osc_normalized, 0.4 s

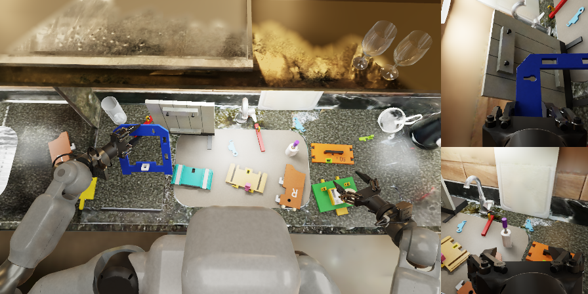R 297 -440 230, 74 33 -59, 40 -92 -3, 89. L 452 274 231, 72 -49 -49, -56 0 -83, 44. Camera 50 -5 1217, 33 -1 -94, 1 -100 1

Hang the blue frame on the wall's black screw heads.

[0.000, 0.000, 0.000, 0.000, 0.000, 0.000, -1.00, 0.058, -0.144, 0.132, 0.050, -0.446, 0.033, 0.30]
